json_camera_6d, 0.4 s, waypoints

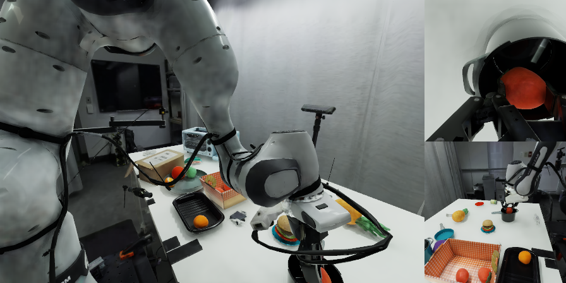R 242 311 395, 24 97 9, 56 -22 80, 46. Camera 486, -3 -97 -26
{"arm": {"position": [0.242, 0.311, 0.395], "rotation": [-0.792, 0.139, 0.595, 0.562, -0.216, 0.799], "gripper": 0.046}}

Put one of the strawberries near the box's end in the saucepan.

{"arm": {"position": [0.255, 0.327, 0.400], "rotation": [-0.791, 0.145, 0.595, 0.562, -0.214, 0.799], "gripper": 0.006}}
